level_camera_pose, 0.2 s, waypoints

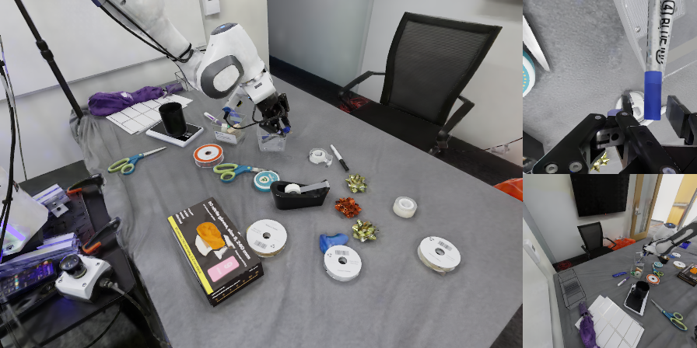R 47 500 757, 42 90 8, 46 -29 84, 40. Camera 612, -3 67 74, 100 5 0
R512625439542590508546471584040

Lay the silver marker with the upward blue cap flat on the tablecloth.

R512625440543590511544468584040
